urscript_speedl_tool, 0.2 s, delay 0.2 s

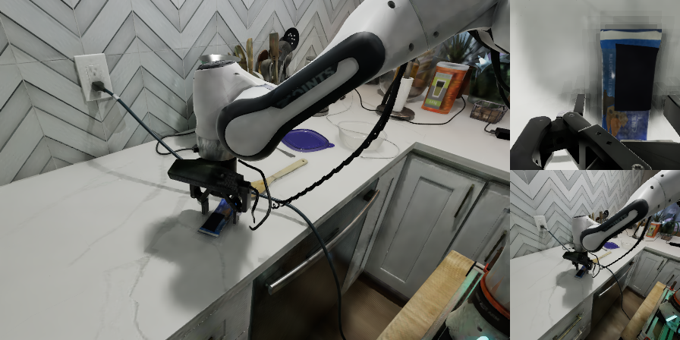R -59 455 512, 0 100 -3, -93 1 36, 73. Camera 464, 3 53 85, 100 -5 0

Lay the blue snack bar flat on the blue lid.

speedl(in_tool([0.021, 0.001, -0.046, 0.01, 0.11, 0.00]), a=5)
rq_move(37)
